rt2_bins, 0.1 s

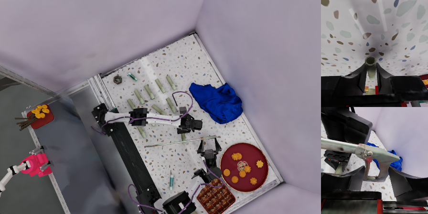R 462 -144 177, 45 89 0, 84 -42 34, 69. L 376 -32 31, 1 0 -100, 91 -41 1, 25. Camera 219 -13 1434, 9 13 -99, 84 -54 0

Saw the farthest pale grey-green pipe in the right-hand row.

0 128 128 128 128 128 128 169 127 134 138 126 124 127 255
